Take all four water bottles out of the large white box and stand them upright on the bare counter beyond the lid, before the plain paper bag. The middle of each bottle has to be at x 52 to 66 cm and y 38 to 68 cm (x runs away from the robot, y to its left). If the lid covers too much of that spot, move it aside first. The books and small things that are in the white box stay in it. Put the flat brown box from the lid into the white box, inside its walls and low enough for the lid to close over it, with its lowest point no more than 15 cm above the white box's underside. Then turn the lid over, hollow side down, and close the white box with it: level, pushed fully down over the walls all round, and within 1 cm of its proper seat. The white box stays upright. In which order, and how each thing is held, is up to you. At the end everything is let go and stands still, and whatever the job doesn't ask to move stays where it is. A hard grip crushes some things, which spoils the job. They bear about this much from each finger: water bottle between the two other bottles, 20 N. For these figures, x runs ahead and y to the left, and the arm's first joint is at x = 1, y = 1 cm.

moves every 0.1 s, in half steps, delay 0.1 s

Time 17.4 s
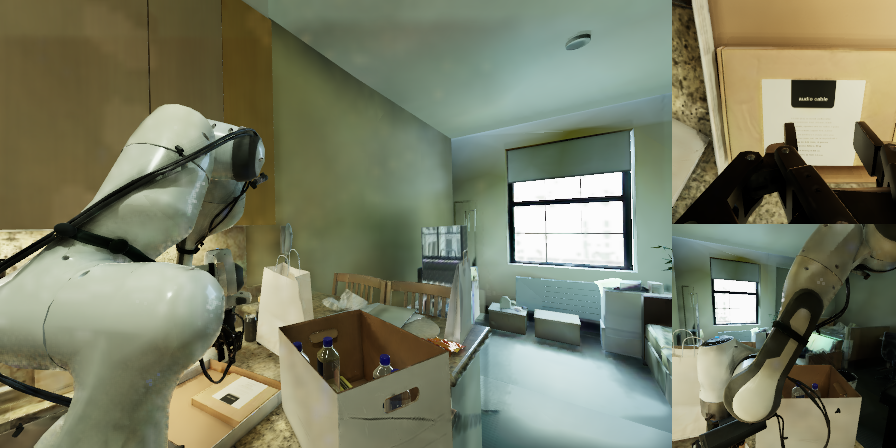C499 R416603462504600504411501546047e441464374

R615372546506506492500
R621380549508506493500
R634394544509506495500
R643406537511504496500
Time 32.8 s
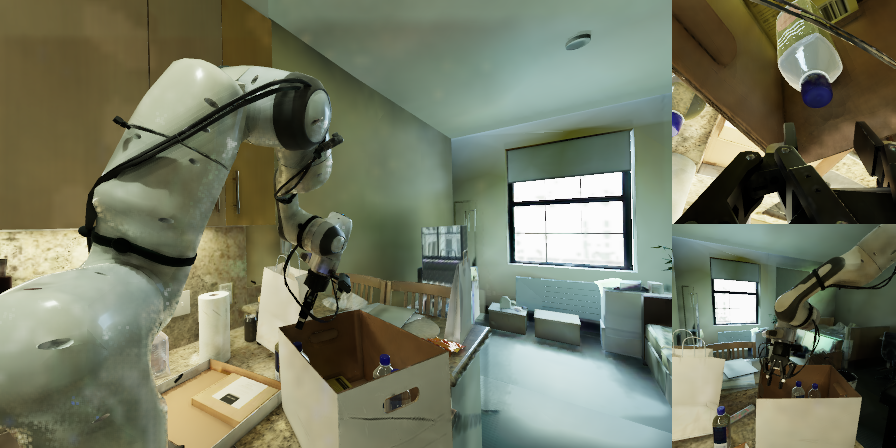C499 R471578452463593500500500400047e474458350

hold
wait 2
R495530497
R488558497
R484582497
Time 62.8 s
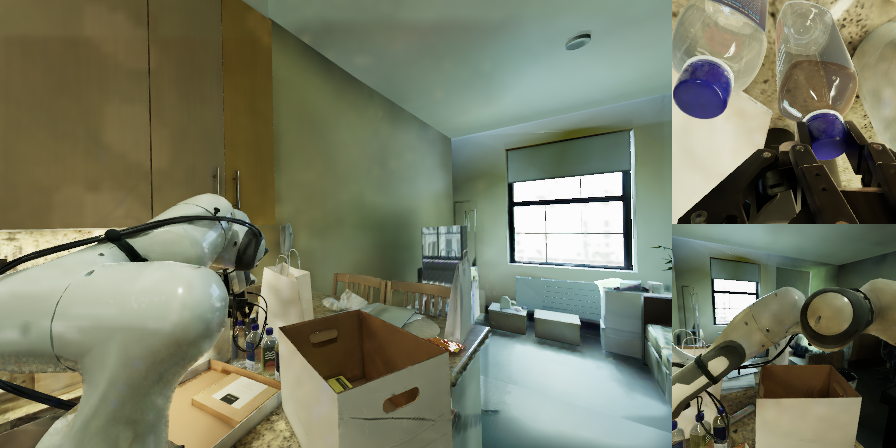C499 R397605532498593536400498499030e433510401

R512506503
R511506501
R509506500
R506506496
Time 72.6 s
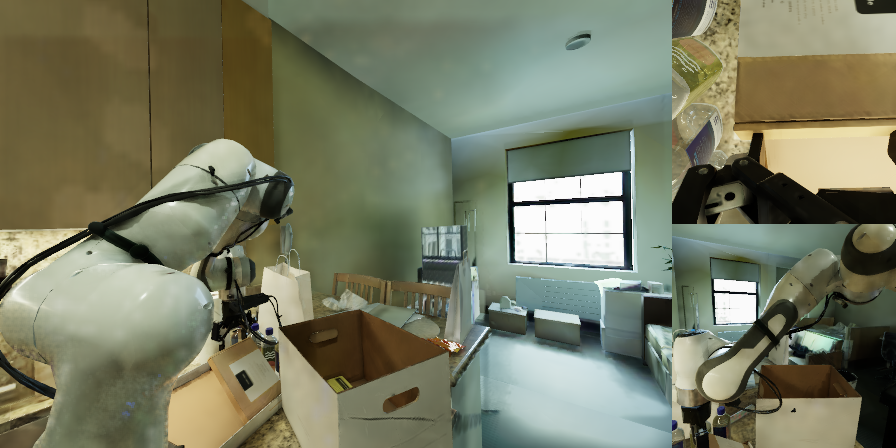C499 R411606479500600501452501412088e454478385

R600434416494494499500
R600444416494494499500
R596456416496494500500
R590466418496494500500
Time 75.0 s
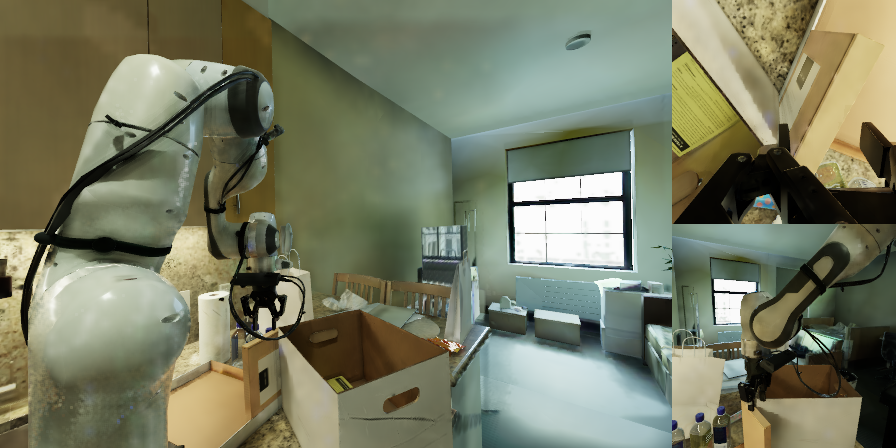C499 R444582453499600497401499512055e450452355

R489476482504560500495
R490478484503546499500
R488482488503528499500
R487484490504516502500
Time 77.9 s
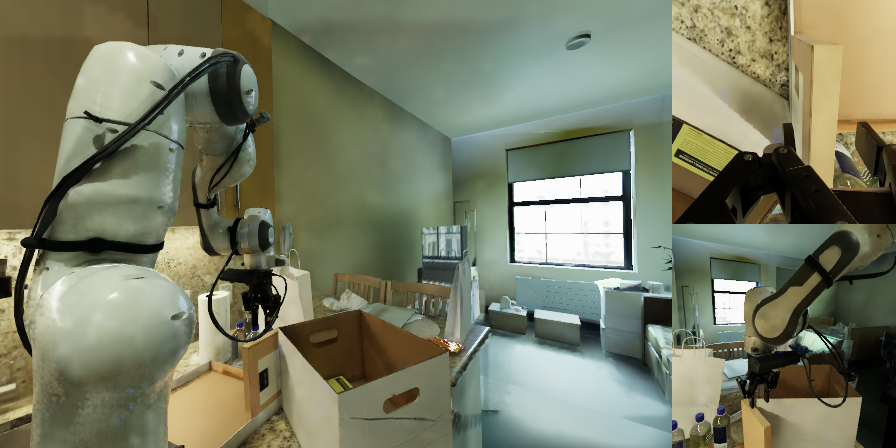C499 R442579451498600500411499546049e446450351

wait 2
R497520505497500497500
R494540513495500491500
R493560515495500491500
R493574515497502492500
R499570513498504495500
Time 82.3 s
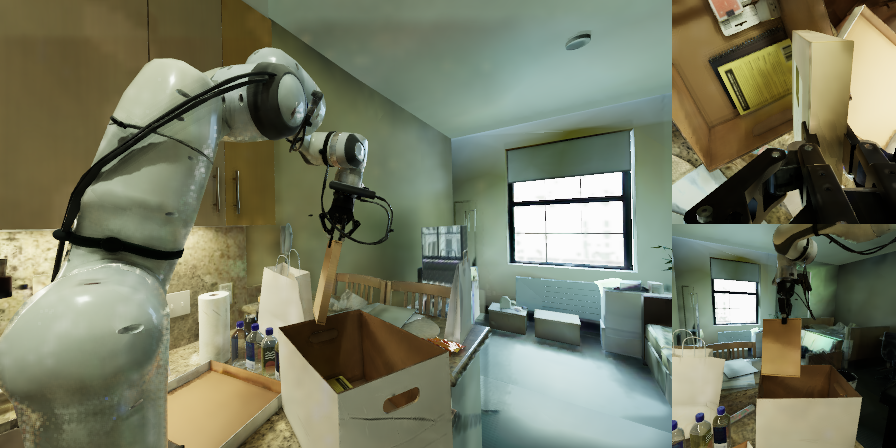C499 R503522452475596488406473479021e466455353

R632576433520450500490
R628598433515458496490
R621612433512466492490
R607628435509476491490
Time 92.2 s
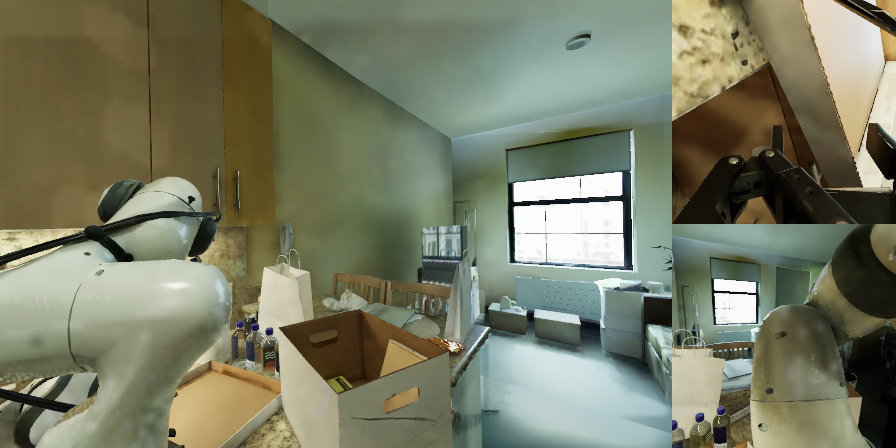C499 R392639419557554562551418524063e409498391

hold
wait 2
R515512516
R529524529
R538534542
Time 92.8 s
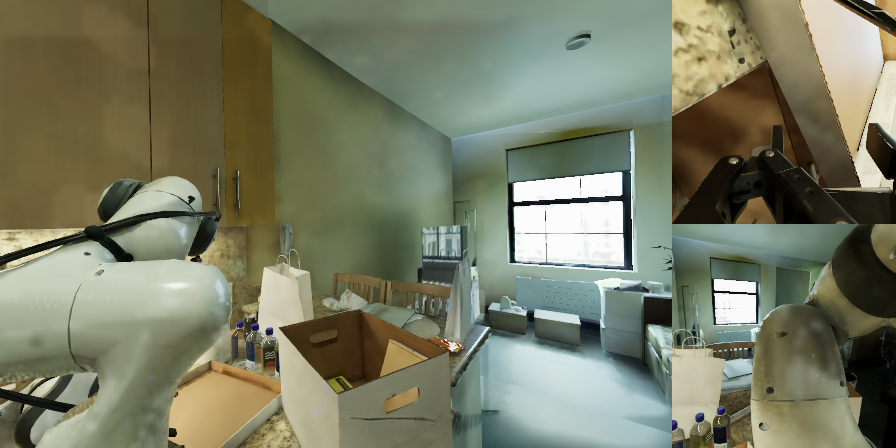C499 R393639419558553562551417523063e410498392

R538546546
R528548539
R519546531
R509536519
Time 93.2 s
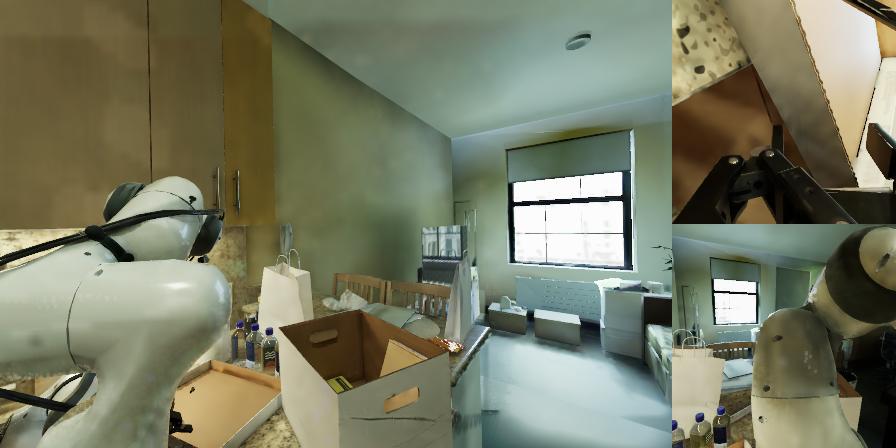C499 R400641425558551563550416522063e412498393

R501528512
R497516507495498502500
R495506506493498501500
R493486510485490493500
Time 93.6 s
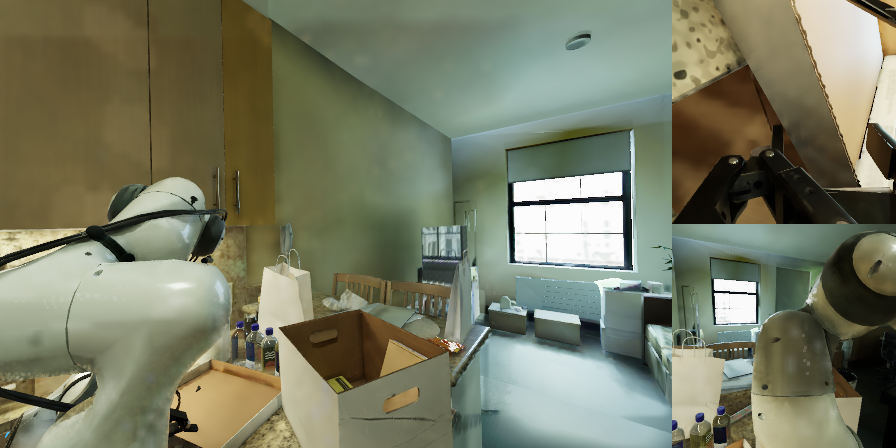C499 R402642427558551563550416522063e413499393

R493468515480484486500
R492444518471476476500
R492426518464472468500
R492420512467476472500
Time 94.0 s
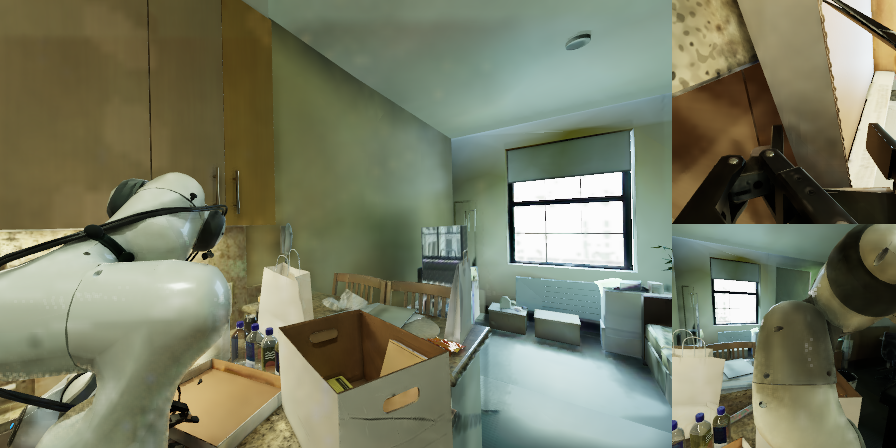C499 R401637431558551564536414536063e414494391

R495418511471480476500
R501424507482488487500
R506428505487494494500
R509432504492498498494
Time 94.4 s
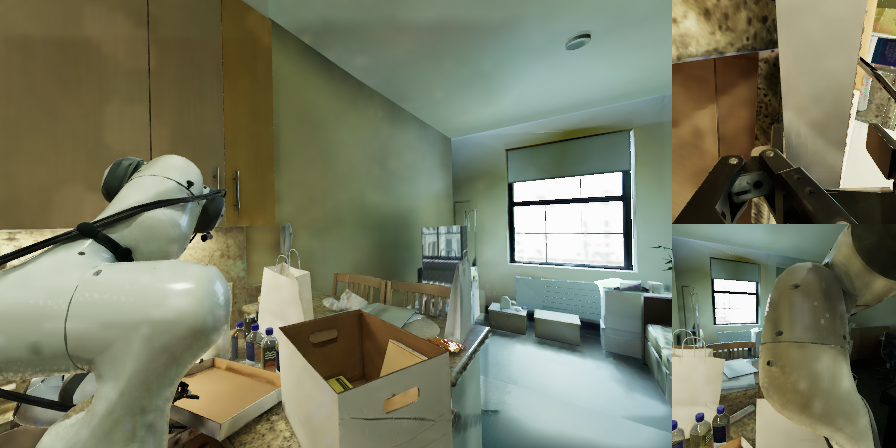C499 R401625434558550565523414546063e416484387

R510432507494500499494
R511432509496502500489
R509432513495502502494
R510434516495502502488
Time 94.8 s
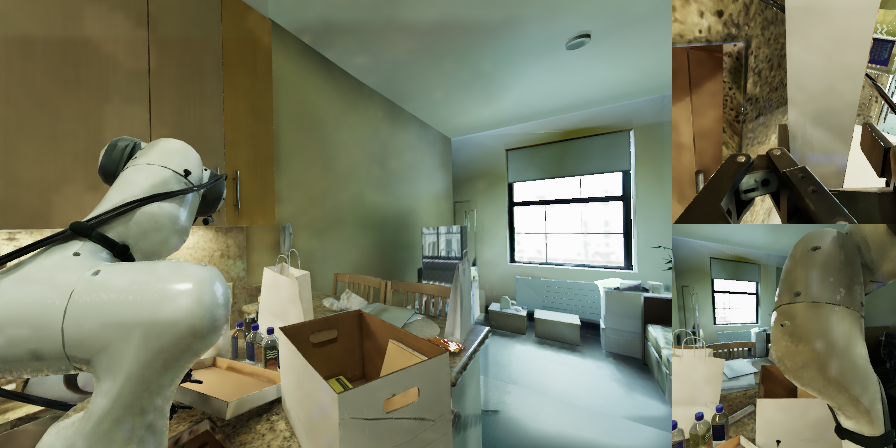C499 R402616436558549565522414546053e418477383

R511434518495502502493
R510444516497500503490
R508454512
R503474503495500502460
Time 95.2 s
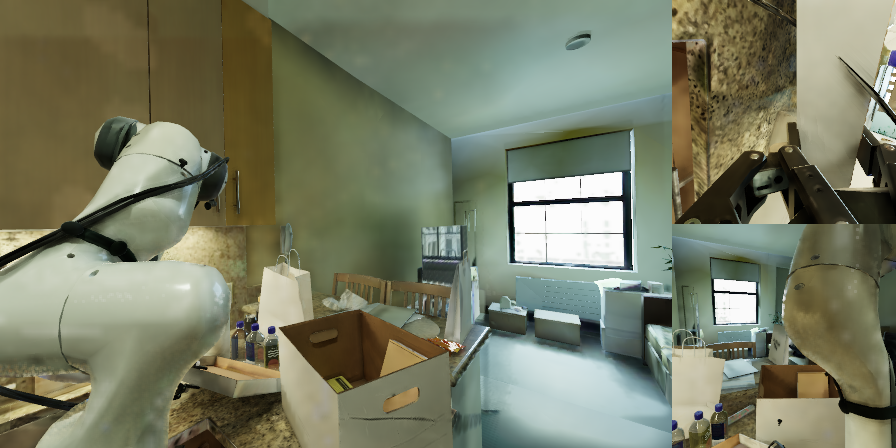C499 R404607440558549565521414546041e421470378

R499488497495502502461
R496498494495502502462
R494500495495502502462
R494500495497502503462
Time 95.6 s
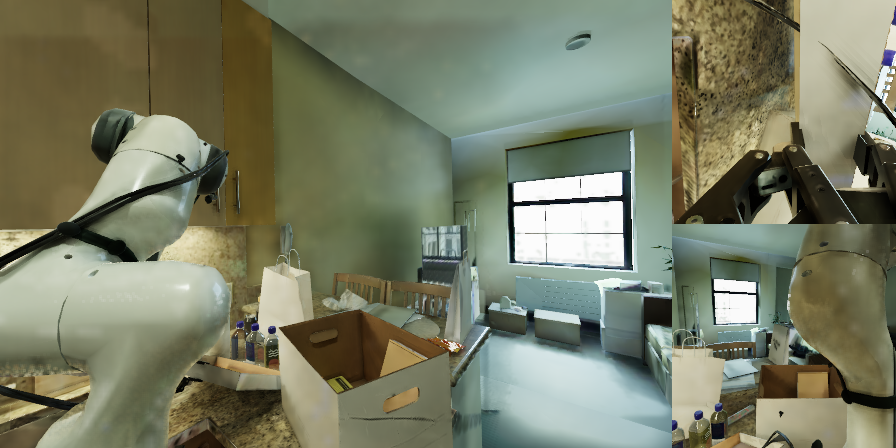C499 R405604440558549565521414546038e422468376

R494500495
R495502497
R496502498
hold
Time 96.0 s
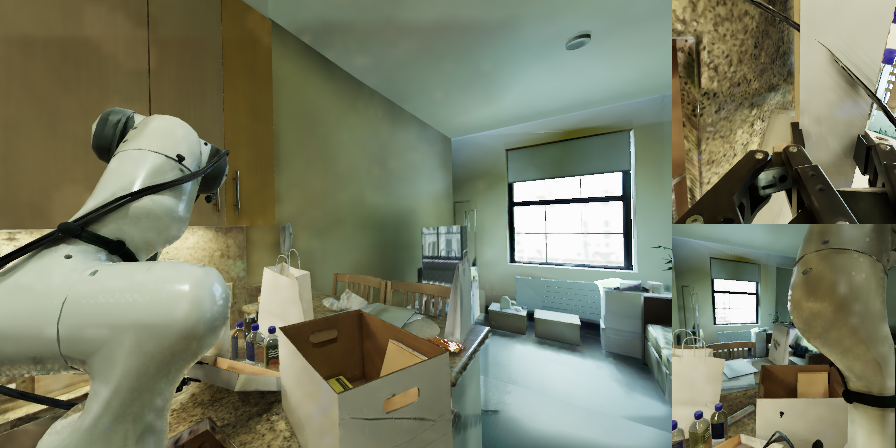C499 R405604440558550564522414546038e422468376

hold
R498504499
R498504499
R498504499
R498504499
R498504499
R498504499
R498504499
R498504499
R498504499
R498504499
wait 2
R493480492494500504490
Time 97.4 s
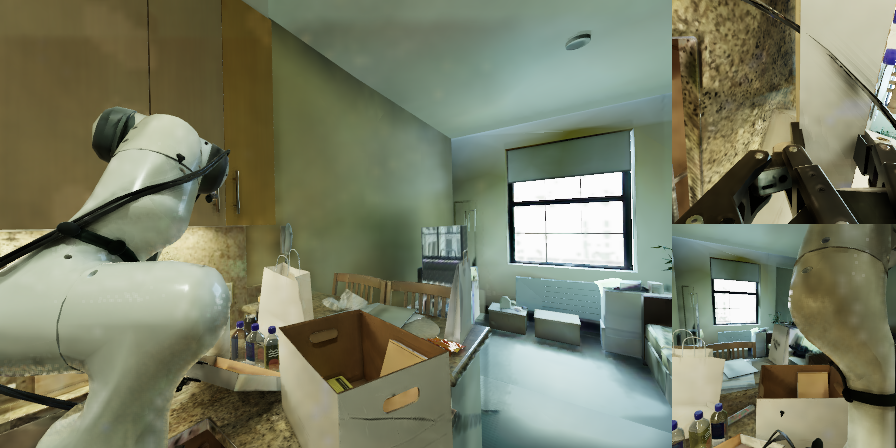C499 R404604440558551564522415547038e423467375

R488458483489500506490
R486414469488504516490
R486378458489506524490
R502354453506512536490
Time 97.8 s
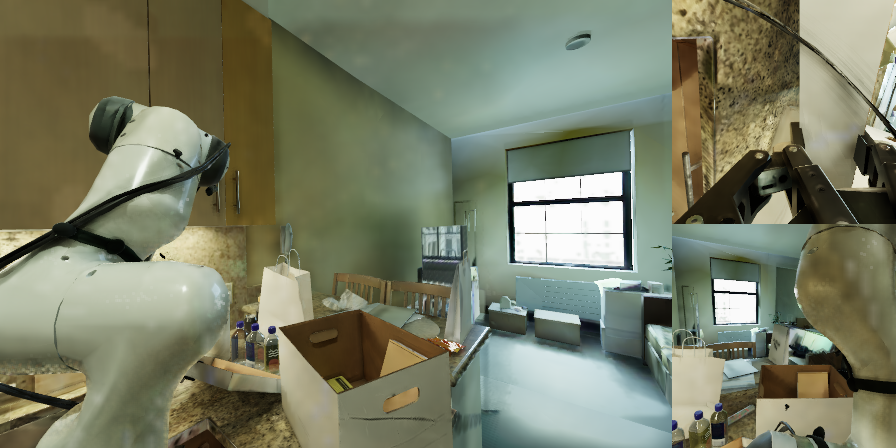C499 R401601437556559558529421553038e424462370

R520344452521520540490
R541352459540528543490
R553364465551534541490
R558382474560540543490
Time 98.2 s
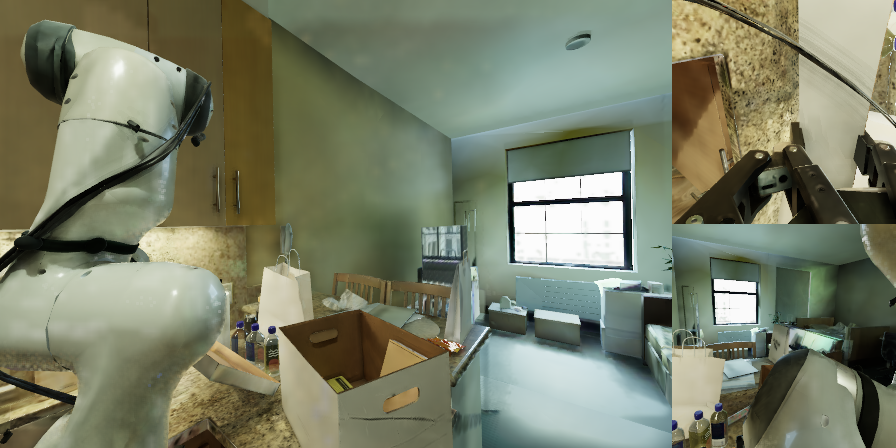C499 R397583432545570555553429547038e427449345

R556398479561542544490
R552410487563544545490
R547416493562546546490
R542418500564546547490
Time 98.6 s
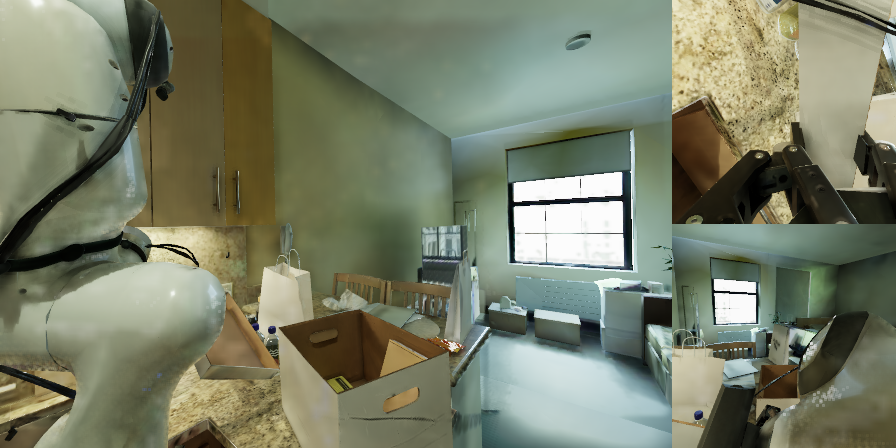C499 R402569429540564565578439512038e425445321

R540418505565546545490
R536418508566544544490
R533420509568544544490
R532420506568544544490
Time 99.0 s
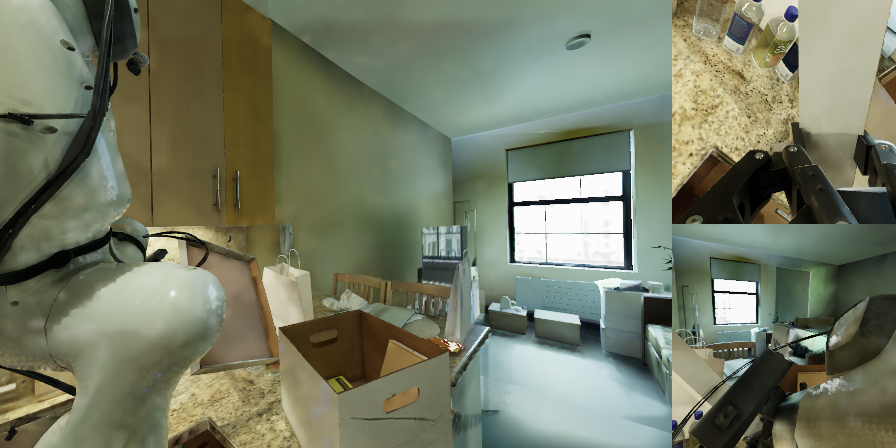C499 R404562429541557571589457483038e424446310

R536420508568546543490
R545418508567548540490
R551418508568550538490
R563424507568552538490
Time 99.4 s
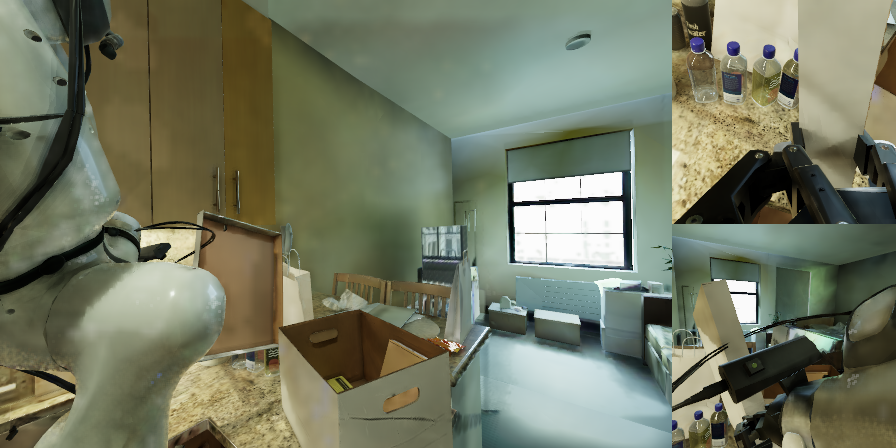C499 R407553430546547576588491453038e422448302

R571430504568552538490
R585436502569552541490
R593440499569550541490
R608448499571548542490
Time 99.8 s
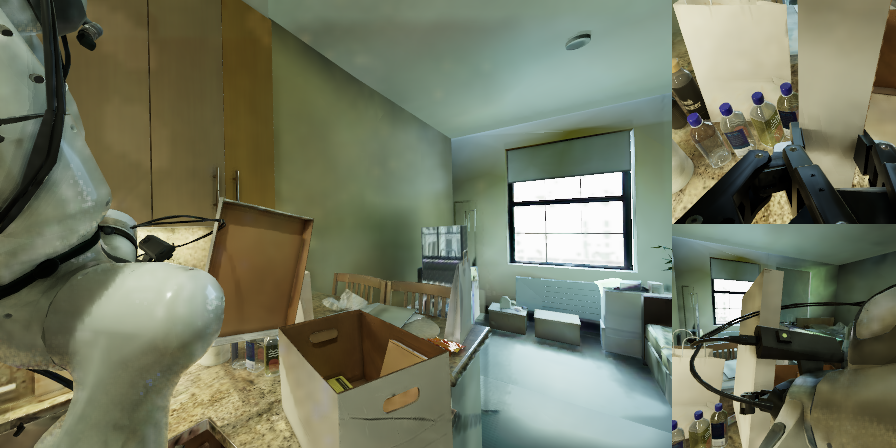C499 R416548430555538575572526435038e419450298

R617452499572544540490
R630462500575540539490
R638470502576538540490e477508498
R646482503576532540490e478502519
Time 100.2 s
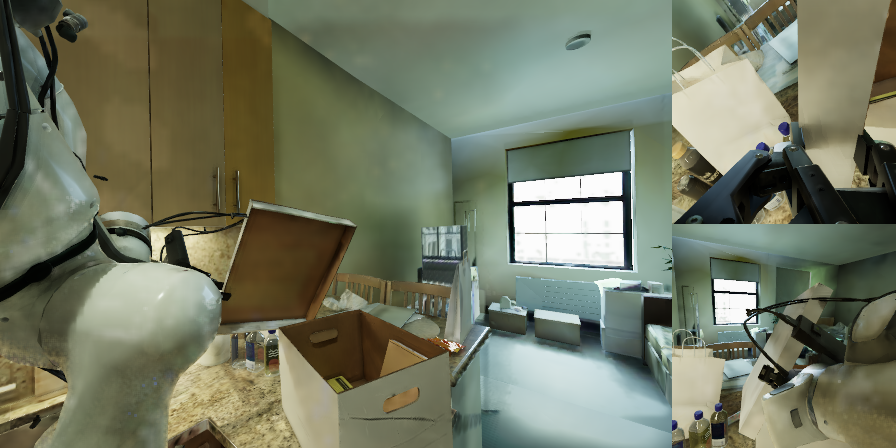C499 R430546430562531572549556433038e417451296

R650492505578530540490
R658506507578526540490
R660518507578522540490
R648534513576516540490
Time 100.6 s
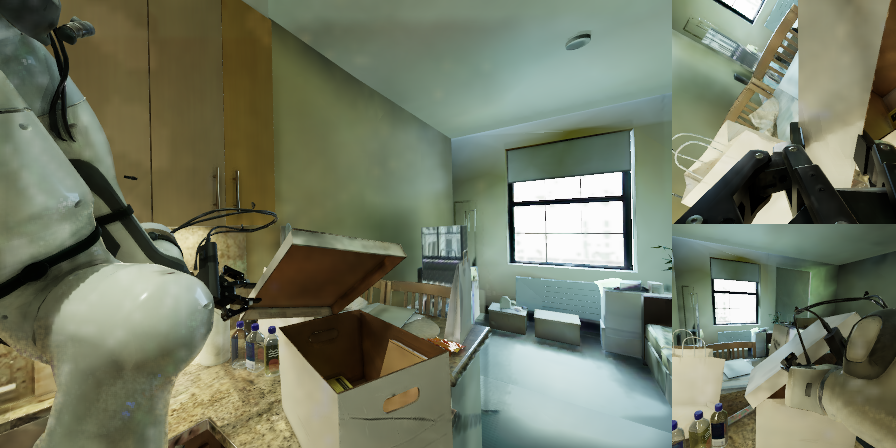C499 R451548430568521571525584452038e414450302

R633544522572512540490
R598552530565506536490
R571556537559502534490
R527552541547498526490
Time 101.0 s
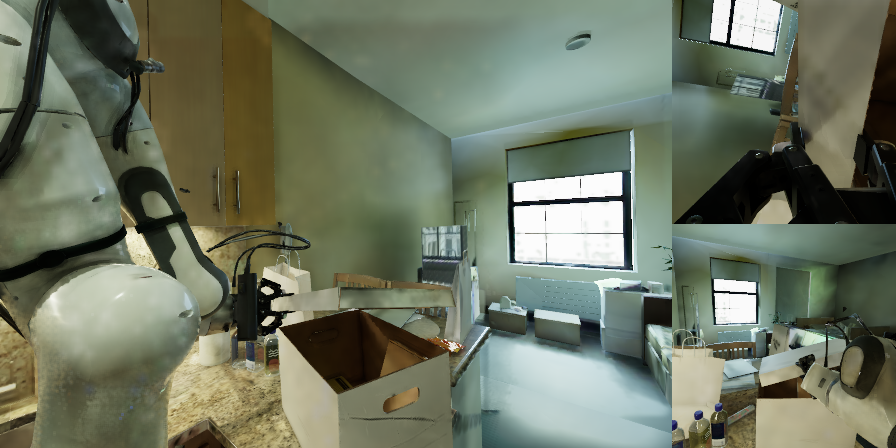C499 R475557429572511569504598481038e422446324

R492546547539496520490
R477524545529494513490
R474510541523492508490
R480498535517492506490
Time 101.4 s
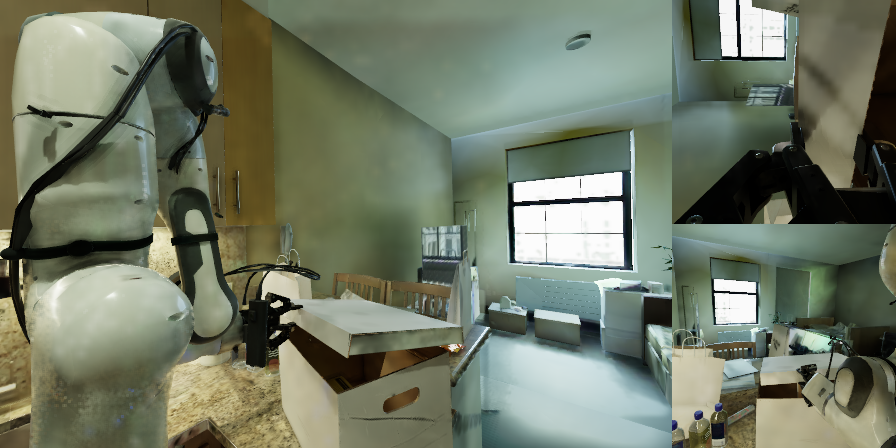C499 R476563431572508569497600491038e434446340

R483490527514492502490
R485488524513492501490
R485486522513492501490
R489486519511494501490
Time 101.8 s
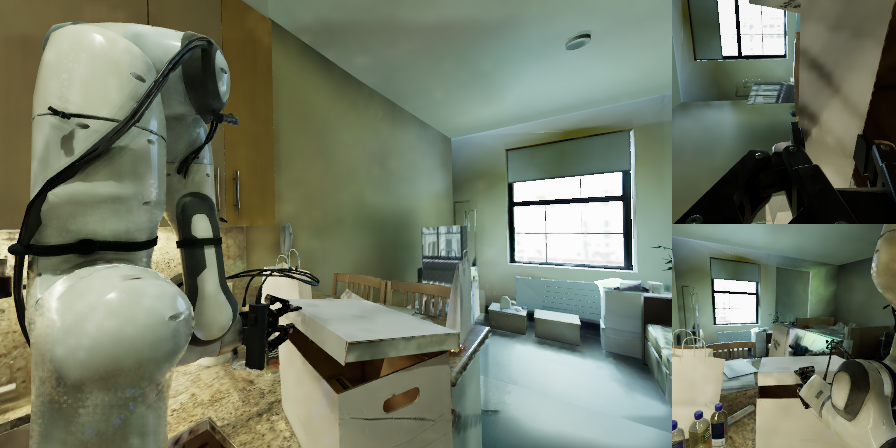C499 R474564433571508570494600494038e437447344

R496484514510496498490
R500486509507498499490
R503492503
R503494499
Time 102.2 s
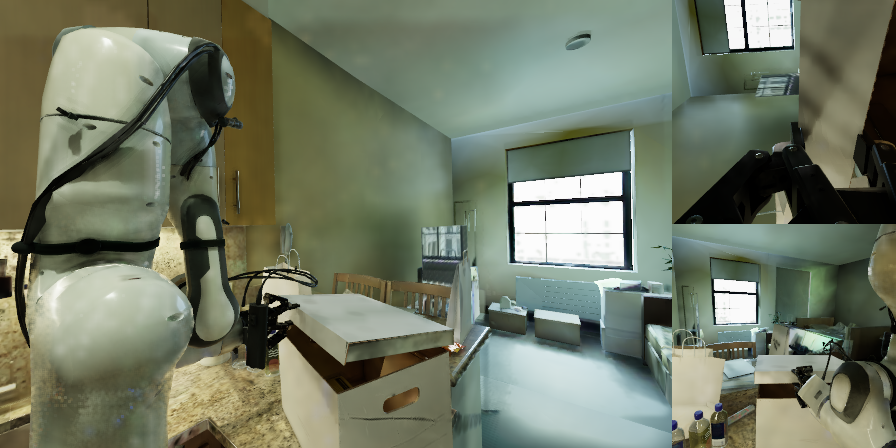C499 R473563435569505572494600498038e438447345

R501496498
hold
hold
hold
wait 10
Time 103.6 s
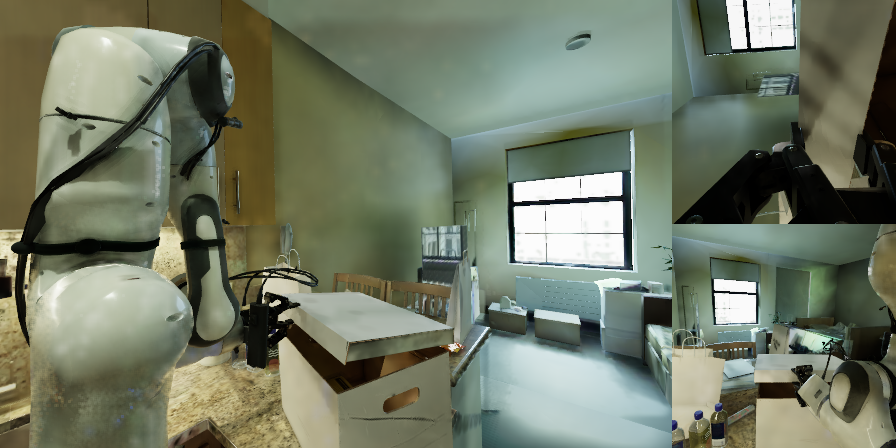C499 R474562435569505572495600499038e438447345

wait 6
R500504504498504499490
R500506509496508500490
R500514509496508500490
R498522510496508500490
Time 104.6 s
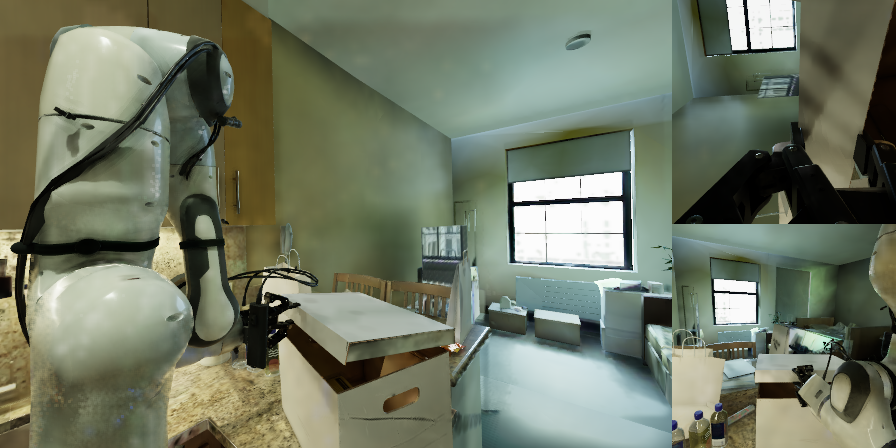C499 R474562434570505571495600499038e438448345

R498532510496506500490
R498538508496506500490
R498544508
R498546508
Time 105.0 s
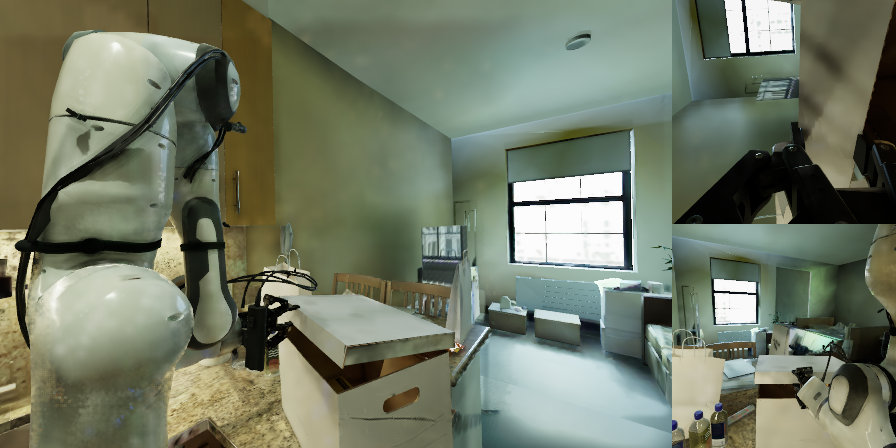C499 R473565434571505570494600498038e440449348

R496548509
R494548508
R494548508
R494548508
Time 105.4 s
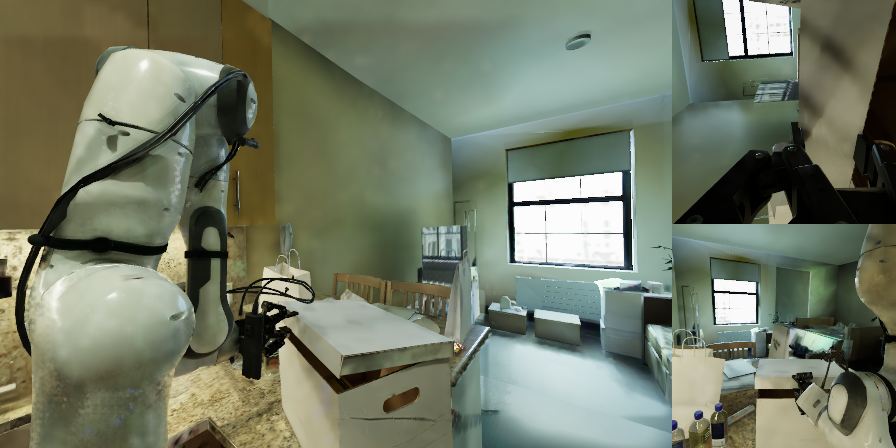C499 R472569433572506570494600498038e445451354

R498538510
R501530512
R503522512
R501518512
